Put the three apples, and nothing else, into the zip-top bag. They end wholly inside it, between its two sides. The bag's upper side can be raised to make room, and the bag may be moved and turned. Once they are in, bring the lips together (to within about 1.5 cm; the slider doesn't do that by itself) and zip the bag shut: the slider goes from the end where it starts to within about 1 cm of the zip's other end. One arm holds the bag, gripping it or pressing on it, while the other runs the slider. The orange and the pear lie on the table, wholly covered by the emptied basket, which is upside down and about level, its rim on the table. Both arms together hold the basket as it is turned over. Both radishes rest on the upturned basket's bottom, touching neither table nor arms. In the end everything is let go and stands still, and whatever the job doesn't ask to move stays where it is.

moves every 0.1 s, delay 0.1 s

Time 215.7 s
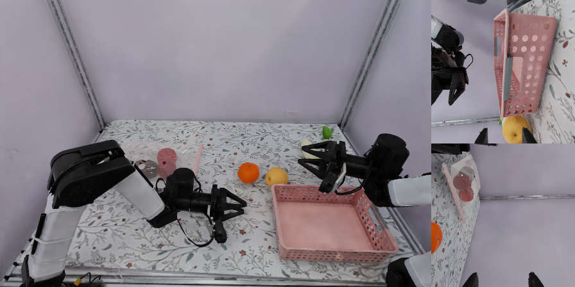C541 R558614371406500533501400501042 L522647351599514497486599495029

L515498496504499496500
L513497495503500496500
L511495496503500496500
L511494496503500496500
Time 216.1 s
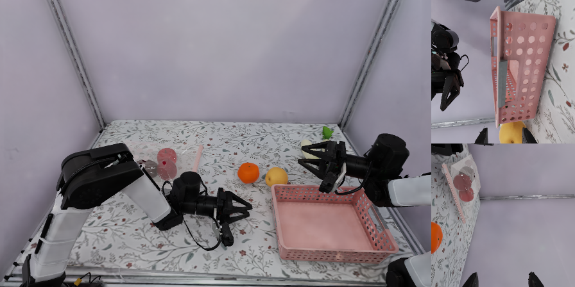C541 R558614371406500533501400501042 L526650350599515496485599495029

L510493497503500496500
L511494496503500496500
L508494496503500496500
L506494496503501496500
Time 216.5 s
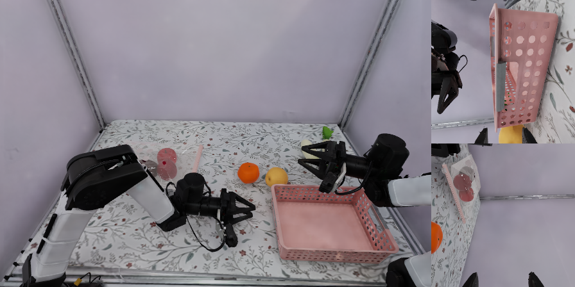C541 R558614371406500533501400501042 L528651350599515497485599496029

L504492496503501496500
L504490496503501496500
L503489496503501496500
L503489496503501496500
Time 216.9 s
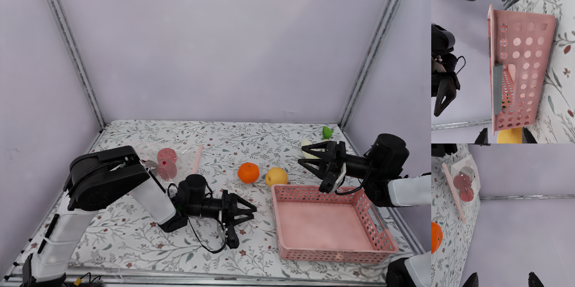C541 R558614371406500533501400501042 L529651350599515497485599496029

L502490497502501496500
L502491498502500496500
L501493499501500497500
L501496499
